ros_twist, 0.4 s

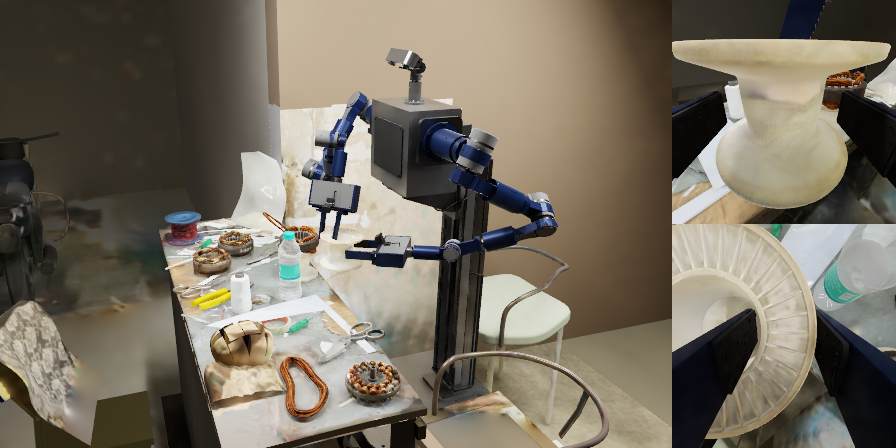R 314 53 204, 26 26 -93, 71 -70 0, 39. L 250 109 172, 82 -57 -5, -57 -82 0, 86. Camera 896 1742 897, -32 -88 -34, -94 34 0

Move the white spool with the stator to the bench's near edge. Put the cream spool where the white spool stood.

right_twist: {linear: {x: 0.003, y: 0.000, z: 0.002}, angular: {x: 0.00, y: -0.01, z: 0.00}}
right_gripper: {position: 0.000}
left_twist: {linear: {x: 0.059, y: -0.040, z: -0.003}, angular: {x: 0.00, y: 0.00, z: 0.02}}
left_gripper: {position: 0.047}
